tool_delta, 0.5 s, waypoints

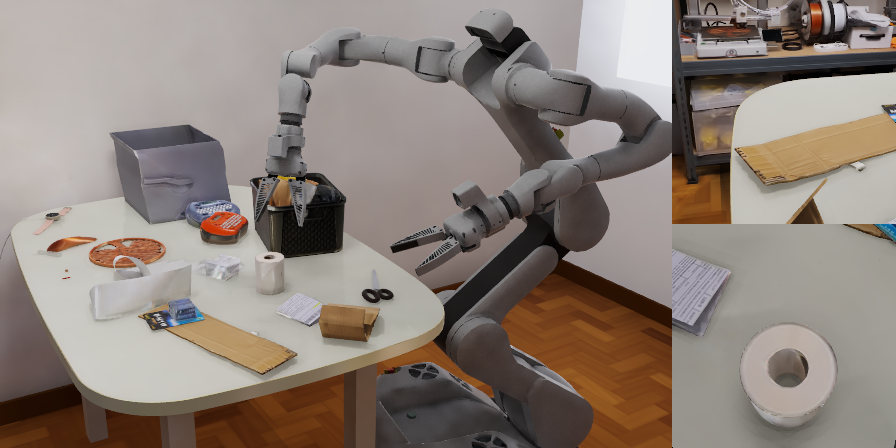R -144 677 1885, -12 91 -40, -96 0 28, 104. L 153 655 1575, -88 36 -31, -33 0 94, 119. Camera 841, 0 34 94, 100 0 0

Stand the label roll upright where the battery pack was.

R520504605500500500502 L500500500500500500501
